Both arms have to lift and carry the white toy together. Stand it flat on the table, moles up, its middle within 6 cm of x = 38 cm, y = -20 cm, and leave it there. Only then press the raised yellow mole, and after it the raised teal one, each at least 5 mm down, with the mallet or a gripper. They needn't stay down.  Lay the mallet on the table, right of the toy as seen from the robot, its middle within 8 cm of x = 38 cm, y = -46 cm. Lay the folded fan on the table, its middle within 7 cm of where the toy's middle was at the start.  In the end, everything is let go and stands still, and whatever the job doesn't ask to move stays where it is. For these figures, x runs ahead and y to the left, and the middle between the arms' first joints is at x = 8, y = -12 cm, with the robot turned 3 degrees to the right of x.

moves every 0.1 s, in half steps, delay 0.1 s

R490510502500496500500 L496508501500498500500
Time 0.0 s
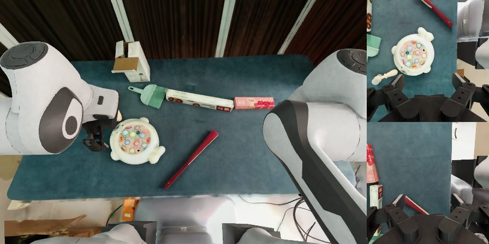C566 R572647301497600498498498400085e571561184 L447643305502600501499501400085e445562185

R480520501500490500500 L494516499500494500500
R462538504500484500495 L484532501500490498500
R453548508502482500495 L480542501501486496500
R449550509502480500494 L476548502501484496495
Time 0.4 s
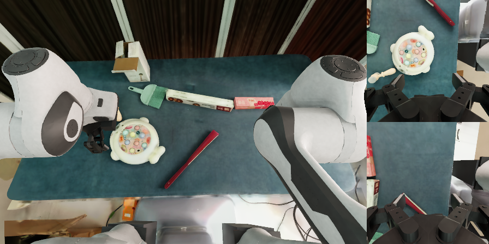C566 R566653301498600498506498400082e572560186 L445647305502600501504501400085e446561186

R451550508502480500500 L478550502502484498495
R451546508500480500494 L480548501502486498495
R451548508500480500500 L478548504501486496500
R449548509500480502494 L478548502499484496500
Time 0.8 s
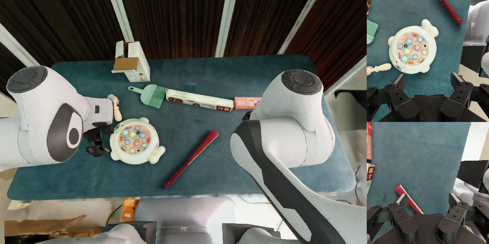C566 R556663302499600498522498402075e573558192 L441657305504600503515502401079e447560188

R451548508502480502500 L478548502499484496500
R453550508502480500495 L480548501502484498496
R450550506500480500500 L478546502501484496500
R451550508500480500495 L478548500501484496494
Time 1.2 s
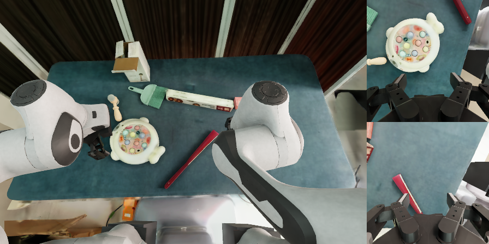C566 R546673303499600499536499407069e573555202 L436667304506600503527501404076e447558193

R451546510500480502500 L478548504501486496500
R449546509502480500495 L478548502502486498500
R449548509500480500500 L478548502500484498500
R449548509500480500494 L476548502502484498495
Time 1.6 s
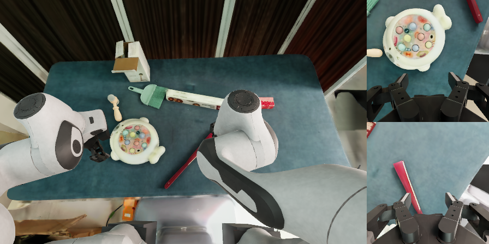C566 R536683304499600499550499414063e570553214 L432677304508600505538501407072e446556200

R453548510500480500500 L478548502501484496495
R453546510502480500494 L478548500501484496495
R455544508502482500500 L480544501500486498500
R471528507500490500500 L487528504500492498500
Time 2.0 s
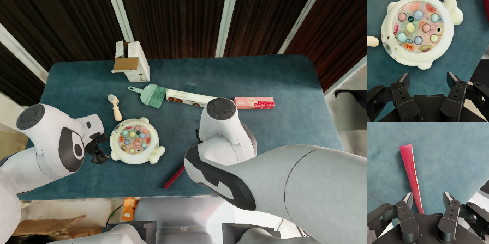C566 R526693306500600499563500422056e565553227 L427686304510599506549501413066e445554209

R477522506500492500500 L490522502500494498500
R479520506502490500500 L490518502502492498500
R474524504500490500500 L490524502502494498500
R480522503500492500500 L492522501502496498500
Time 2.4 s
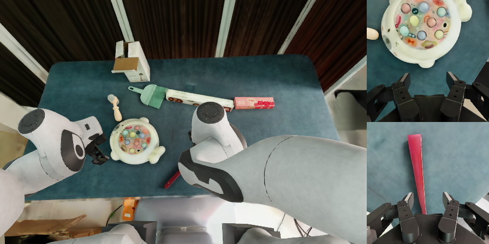C566 R521698306500600500568500427055e562554234 L425691304511599507554500416065e443553215

R485512507 L494514503500496500500
R488510502500496500495 L496510501
R488512502500496500495 L498508500500496500500
R488512504500494500500 L496508501
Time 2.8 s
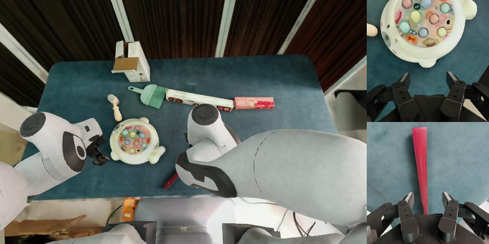C566 R518700307500600500571500429052e560555238 L424694304511599508556500417065e442553219

R488512504 L496510501
R488510504500496500500 L496510501500498498500
R492506503 L498506502
R496504501
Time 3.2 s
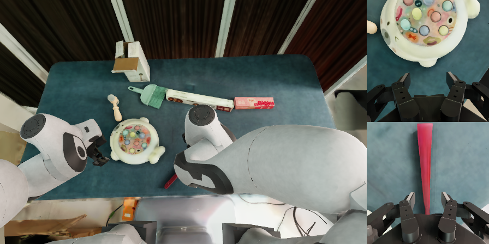C566 R516702307500600500573500432050e559556241 L423695304511599508557500418065e442553221

hold
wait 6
R500512502
R501526506500498500500
R501538508500498500494
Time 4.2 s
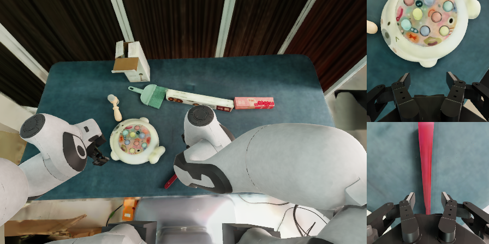C566 R515704307500600500573500432050e558557242 L423695304512599508557500418065e442553221

R503536508500498500494
R501528504
R500522502
R500518502
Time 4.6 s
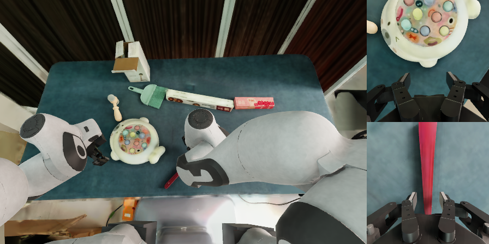C566 R516711308500600499574500433043e556560250 L423695304512599508557500418065e442553221

R500516502
R500512502
R500514500
R500514500
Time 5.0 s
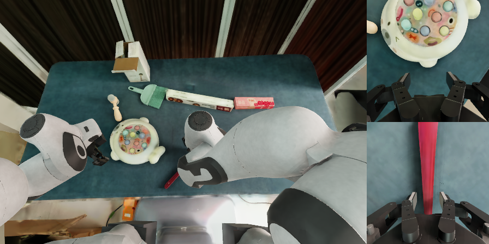C566 R516714308500600499574500433043e555561253 L423695304512599508557500418065e442553221

R500512502
R500506502502500500460
R502500502502500500460
R502500498500500500460
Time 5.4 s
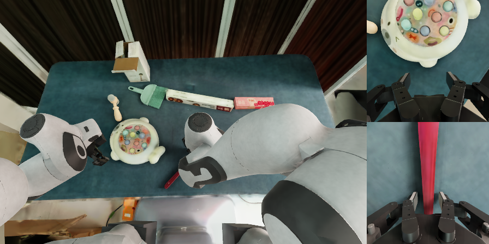C566 R516716309500600500574500433036e554562255 L423695304512599508557500418065e442553221

R502500500500500500468
R502500500500500500477
R502500500500500500481
R502500500500500500481
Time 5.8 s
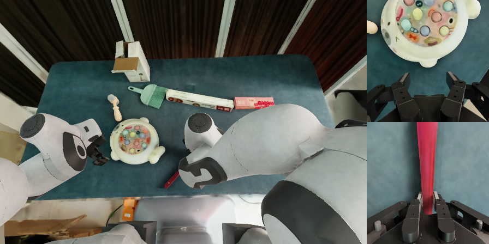C566 R516716308500600500574500433019e555562254 L423695304512599508557500418065e442553221

R502484500500500500481
R502468500
R515456518500508500490
R528460534498518500490
R541482550498524500490
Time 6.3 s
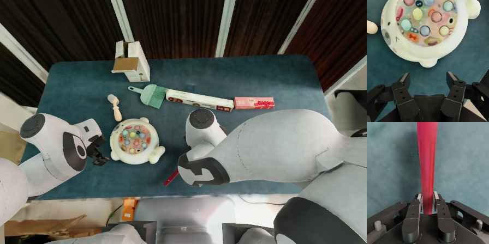C566 R518710311499600500571501430019e557560250 L423695304512599508557500418065e442553221

R539496554500524500490
R537502555500524498490
R539502554500526498490
R542498558500526500490
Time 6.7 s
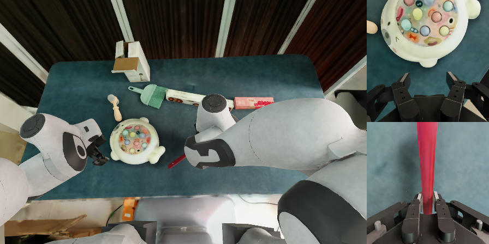C566 R527709322500600500557500418019e559561253 L423695304512599508557500418065e442553221

R542500556500524500490
R539500554498526500490
R538500557498526500490
R540498556500524500490
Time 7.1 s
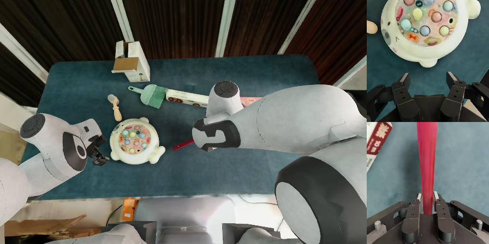C566 R536709333500600500539500408019e561563258 L423695304512599508557500418065e442553221

R537500551500522500490
R522500533500516500490
R514510524498512500490
R511516520498510500490
